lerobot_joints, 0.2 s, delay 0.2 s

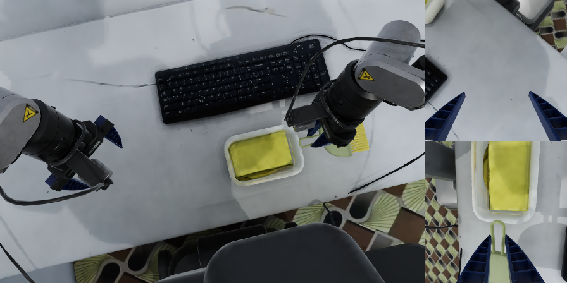R joints -65 -85 63 -111 69 -79 39, 264 -238 101, -26 26 -93, 97 4 -26, 20. L joints -89 83 -80 -101 -60 -83 15, 309 234 155, -26 -22 -94, -64 77 0, 101. Camera 184 20 924, 15 -4 -99, -22 -97 0
{"right_j1.pos": -65.4, "right_j2.pos": -84.8, "right_j3.pos": 62.9, "right_j4.pos": -111.5, "right_j5.pos": 69.2, "right_j6.pos": -79.3, "right_j7.pos": 39.1, "right_grip.pos": 20, "left_j1.pos": -89.0, "left_j2.pos": 82.8, "left_j3.pos": -80.2, "left_j4.pos": -101.3, "left_j5.pos": -59.9, "left_j6.pos": -83.1, "left_j7.pos": 14.6, "left_grip.pos": 99}

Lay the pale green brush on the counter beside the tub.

{"right_j1.pos": -59.8, "right_j2.pos": -81.8, "right_j3.pos": 66.3, "right_j4.pos": -94.0, "right_j5.pos": 68.5, "right_j6.pos": -82.2, "right_j7.pos": 24.5, "right_grip.pos": 0, "left_j1.pos": -89.0, "left_j2.pos": 82.8, "left_j3.pos": -80.2, "left_j4.pos": -101.3, "left_j5.pos": -59.9, "left_j6.pos": -83.1, "left_j7.pos": 14.6, "left_grip.pos": 99}
